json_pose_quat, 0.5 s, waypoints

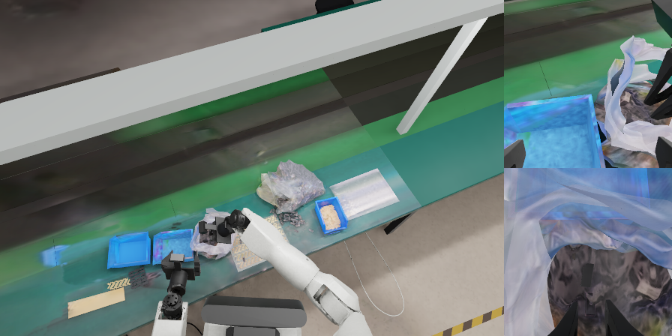R 498 178 101, -8 58 -81, 99 15 0, 19. L 406 264 173, 92 3 -38, 2 -100 -1, 89. Camera 78 9 1430, 49 2 -87, 6 -100 1
{"right": {"position": [0.498, 0.178, 0.101], "rotation": [0.231, -0.620, -0.723, -0.201], "gripper": 0.019}, "left": {"position": [0.406, 0.264, 0.173], "rotation": [0.012, -0.831, -0.007, -0.556], "gripper": 0.089}}

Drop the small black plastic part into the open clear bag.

{"right": {"position": [0.499, 0.173, 0.109], "rotation": [0.229, -0.620, -0.722, -0.205], "gripper": 0.021}, "left": {"position": [0.407, 0.263, 0.175], "rotation": [0.010, -0.831, -0.007, -0.557]}}
